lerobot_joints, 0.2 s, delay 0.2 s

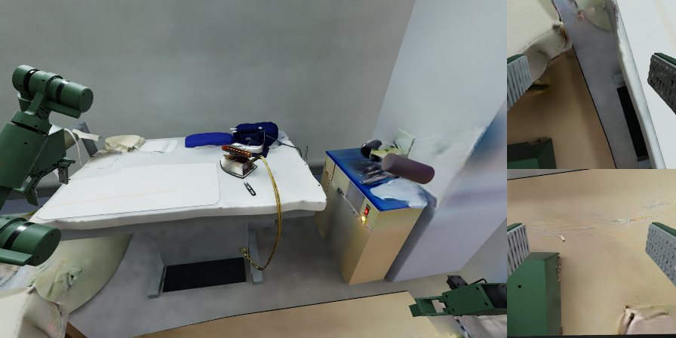R joints 122 -85 73 134 16 -145 -152, 368 -435 3, 30 1 -95, 1 -100 -1, 85. L joints -159 -82 110 -66 3 130 -80, 603 596 190, 6 40 -91, 99 -15 0, 85. Torso joints 0. Base. Head 0 34. Camera 109 -1 597, 83 0 -55, 0 -100 -1
{"right_j1.pos": 121.8, "right_j2.pos": -85.4, "right_j3.pos": 73.1, "right_j4.pos": 134.1, "right_j5.pos": 15.7, "right_j6.pos": -145.2, "right_j7.pos": -152.0, "right_grip.pos": 100, "left_j1.pos": -158.8, "left_j2.pos": -82.3, "left_j3.pos": 109.9, "left_j4.pos": -65.6, "left_j5.pos": 3.1, "left_j6.pos": 129.7, "left_j7.pos": -80.5, "left_grip.pos": 100, "t1.pos": 0.1, "forward.pos": 0.0, "left.pos": 0.0, "turn_left.pos": 0.0, "pan.pos": 0.0, "tilt.pos": 33.7}

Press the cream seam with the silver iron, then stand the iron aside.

{"right_j1.pos": 121.8, "right_j2.pos": -85.4, "right_j3.pos": 73.1, "right_j4.pos": 134.1, "right_j5.pos": 15.7, "right_j6.pos": -145.2, "right_j7.pos": -152.0, "right_grip.pos": 100, "left_j1.pos": -158.8, "left_j2.pos": -82.3, "left_j3.pos": 109.9, "left_j4.pos": -65.6, "left_j5.pos": 3.1, "left_j6.pos": 129.7, "left_j7.pos": -80.5, "left_grip.pos": 100, "t1.pos": 0.1, "forward.pos": 14.8, "left.pos": -12.3, "turn_left.pos": -1.5, "pan.pos": 0.0, "tilt.pos": 33.7}
